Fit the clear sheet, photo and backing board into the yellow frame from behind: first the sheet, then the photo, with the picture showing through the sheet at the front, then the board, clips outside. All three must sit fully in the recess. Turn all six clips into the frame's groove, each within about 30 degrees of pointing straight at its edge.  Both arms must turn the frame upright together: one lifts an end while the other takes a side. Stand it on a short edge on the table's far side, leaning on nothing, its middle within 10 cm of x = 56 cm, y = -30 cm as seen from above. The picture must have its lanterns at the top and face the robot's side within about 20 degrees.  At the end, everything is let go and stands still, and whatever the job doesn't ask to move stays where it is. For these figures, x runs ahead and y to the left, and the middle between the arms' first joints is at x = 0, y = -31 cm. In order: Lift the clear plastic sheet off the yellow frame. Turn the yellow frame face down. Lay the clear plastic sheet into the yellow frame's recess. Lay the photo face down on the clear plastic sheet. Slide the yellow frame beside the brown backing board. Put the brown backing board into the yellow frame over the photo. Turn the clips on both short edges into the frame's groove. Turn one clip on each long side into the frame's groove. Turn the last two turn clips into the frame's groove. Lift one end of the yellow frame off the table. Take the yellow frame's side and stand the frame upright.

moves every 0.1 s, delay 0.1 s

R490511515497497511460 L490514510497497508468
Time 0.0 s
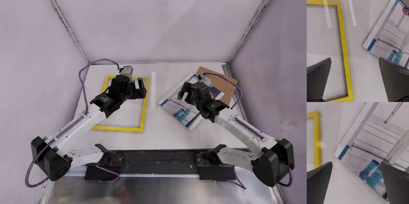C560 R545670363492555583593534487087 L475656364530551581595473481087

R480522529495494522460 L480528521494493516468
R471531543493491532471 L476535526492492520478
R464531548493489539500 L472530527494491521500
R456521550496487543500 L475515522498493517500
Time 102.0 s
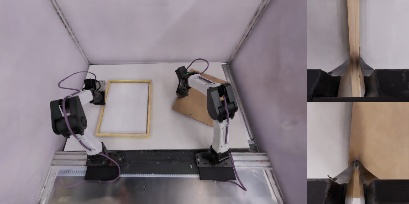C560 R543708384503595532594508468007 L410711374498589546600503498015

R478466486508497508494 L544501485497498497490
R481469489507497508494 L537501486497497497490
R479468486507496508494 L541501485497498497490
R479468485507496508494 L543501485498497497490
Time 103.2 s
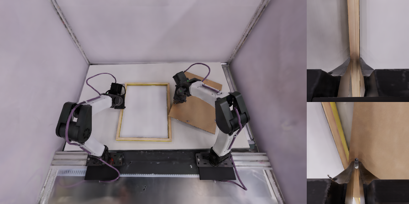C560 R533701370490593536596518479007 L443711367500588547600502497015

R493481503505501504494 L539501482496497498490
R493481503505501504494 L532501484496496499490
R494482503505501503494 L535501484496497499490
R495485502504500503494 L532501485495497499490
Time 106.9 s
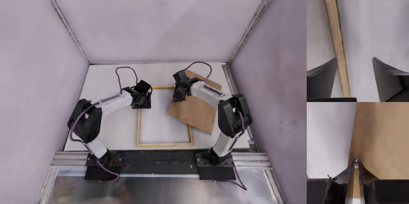C560 R531696371487590541595523480007 L481698362513590541599488496065

L543491545495508461500
L550490549497510457500
L559481553501511454500
L563472556503510451500
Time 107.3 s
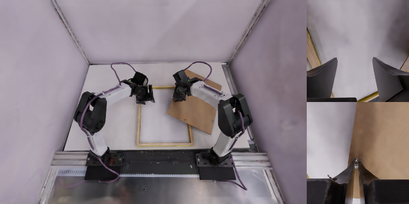C560 R531696371487590541595523480007 L491699371543586529590456496065

L563469556504510451500
L560468554504509451500
L558473550504508454500
L557475547505507457500
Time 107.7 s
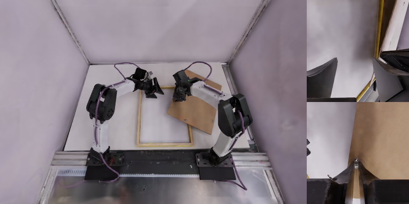C560 R531696371487590541595523480007 L508698385576562520563423495065

L551478540506506464500
L545479534507505469500
L535477526509503476500
L531476520510503480500
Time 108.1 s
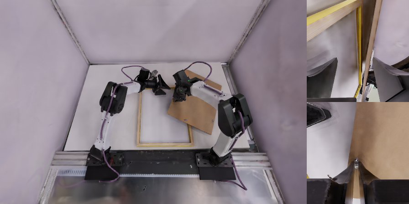C560 R531696371487590541595523480007 L521701395592537515537407499065

L523476515510502485500
L517478514510501488500
L509481512509500491500
L505483511509499493500
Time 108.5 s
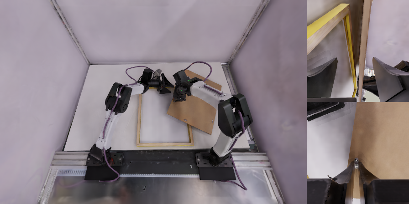C560 R531696371487590541595523480007 L528700397596526512527404497065

L503485509509499495500
L502486509509499495500
L502487509509499496500
L502487509509499496500
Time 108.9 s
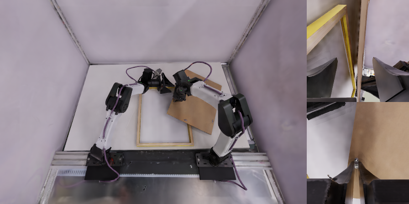C560 R531696371487590541595523480007 L528699398596524512525403497065

L502488508508499496500
L501491507507499497500
L500495505505499498500
L500498504503499499500
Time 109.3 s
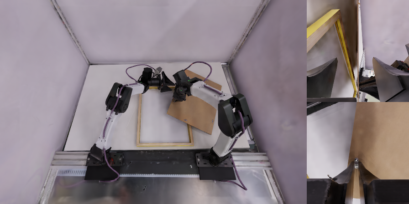C560 R531696371487590541595523480007 L529696399597521514522403492065

L499500503
L499501502
hold
hold
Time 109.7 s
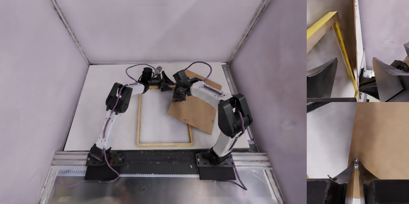C560 R531696371487591540595523480007 L529695399597519514521403489065

L507503502
L514505504
L521506506
L526508503
L528508500496500502500
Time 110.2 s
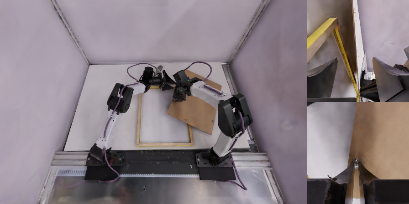C560 R531696371487591540595523480007 L532696402597518515520403487065

L528508499495499502500
L524507500495499502500
L521507500495498502500
L515507501495498503500
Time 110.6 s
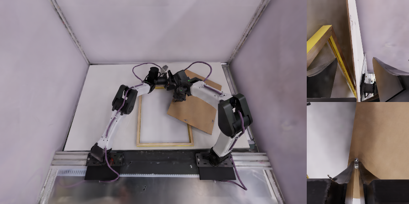C560 R531696371487591540595523480007 L540696402598517514519403486065

L511507500495498503500
L507506500495499503500
L504506499496499502500
L503506498496499502500
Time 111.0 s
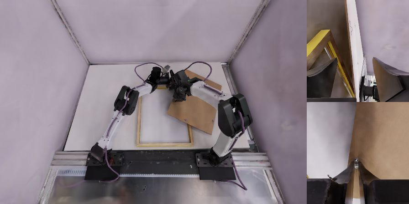C560 R531696371487591540595523480007 L543696403597518515519403487065

L502507497496499502500
L502506497496499502500
L502506497496500502500
L502506497496500502500
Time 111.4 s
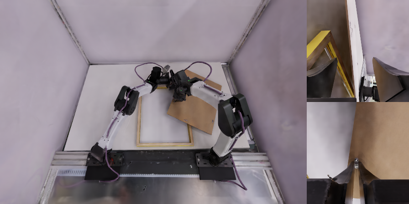C560 R531696371487591540595523480007 L543696403597518515520403488065

L502505497497500502500
L501503498
hold
hold
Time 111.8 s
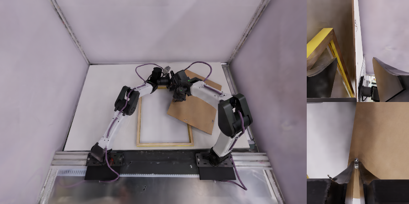C560 R531696371487591540595523480007 L544698402597520515522403491065

hold
L499499501501500500460
L499499501501500500460
L499499501501500500460
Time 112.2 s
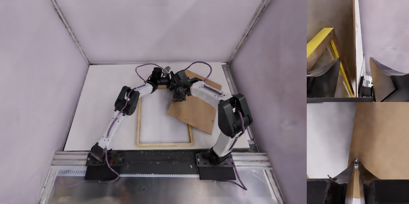C560 R531696371487591540595523480007 L544698402597520515522403491040

L499498501501500500473
L499498501501500500477
L499498501501500500492
hold
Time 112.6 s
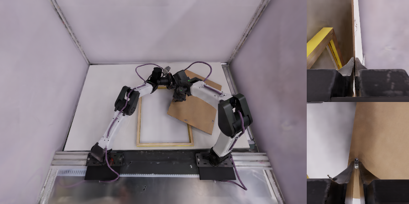C560 R531696371487591540595523480007 L544698402597520514522403492002

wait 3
R500500500500500500540
R500499500500500500540
R503481497500500500540
R507463495500500499520
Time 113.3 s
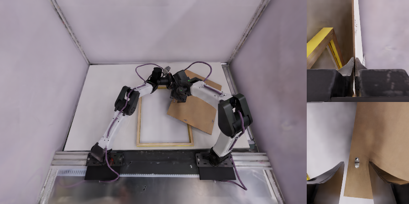C560 R531696371486591540595523480046 L544698402597520514522403491002

R513449496504498498517
R519441498508495496509
R527453502512491492500 L494491497500498497498
R532469507514488489500 L488482495499495495498
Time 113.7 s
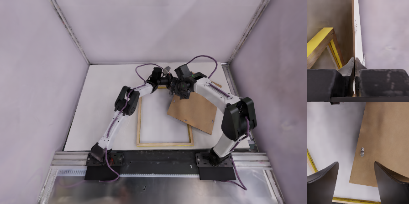C560 R532682371484588544595525484064 L544698402597520514522403491002

R534485513516486486500 L476475488498492493498
R534493517518485485500 L468464484498490491498
R533497521520485484500 L456460479499488491497
R532495524522485485500 L448459477499487492497
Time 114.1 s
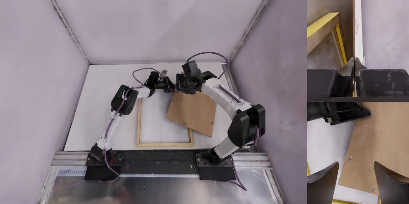C560 R539675373484583554598519500064 L538700396596521519522403495003

R528492525523486486500 L443461475499486493498
R525490525522487488500 L443464475499486493498
R520490522519490490500 L444466474500486493498
R515491519515492492500 L445467472500486493498
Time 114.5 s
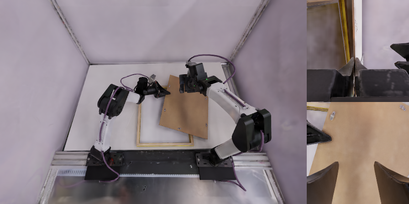C560 R546674378484574565598508516064 L520696385593523530524403500002

R510494513511495494500 L445467471500486493498
R507497509507497496500 L445468470500486493498
R506499505505499497500 L445470471501488493498
R506500504504500498500 L445473471501490492498
